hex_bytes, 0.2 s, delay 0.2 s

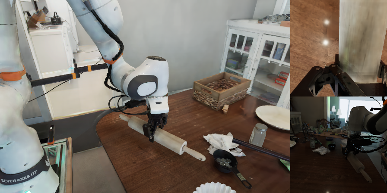R 41 521 595, 0 100 -1, 64 0 77, 58. Camera 573, 0 48 88, 100 1 0

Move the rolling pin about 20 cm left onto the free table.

7FC7F78187FB7FB800CDA
